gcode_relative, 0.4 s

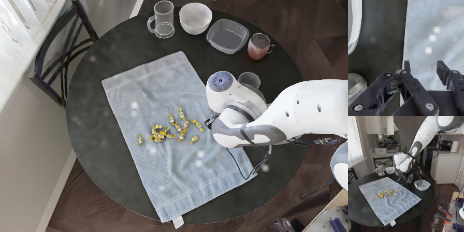R 590 -68 91, -5 -20 -98, 21 96 -21, 43. Camera 329 394 1116, 35 -29 -89, -64 -77 0

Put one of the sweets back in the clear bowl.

G91 G1 X28.6 Y19.7 Z-15.4 A4.2 B-1.3 C2.1 S41.7
